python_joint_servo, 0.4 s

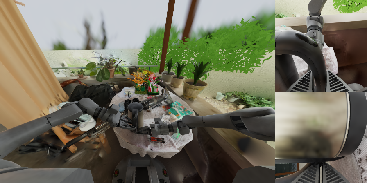R joints -10 -53 -110 -83 126 -31 40, 254 33 48, 5 97 -26, -1 -26 -97, 4. L joints 61 69 25 -114 -38 9 -63, 229 53 154, -5 -86 -50, -100 6 0, 25. Base. Camera -115 26 625, 87 0 -50, 0 -100 0
right.servo_j([-0.175, -0.930, -1.921, -1.453, 2.196, -0.533, 0.703])
right.gripper.move(0.004)
left.servo_j([1.064, 1.208, 0.442, -1.986, -0.667, 0.153, -1.099])
left.gripper.move(0.025)
base.move(0.000, 0.000, 0.000)

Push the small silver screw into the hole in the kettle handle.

right.servo_j([-0.184, -0.942, -1.922, -1.474, 2.188, -0.522, 0.702])
right.gripper.move(0.000)
left.servo_j([1.063, 1.208, 0.441, -1.986, -0.667, 0.153, -1.101])
left.gripper.move(0.017)
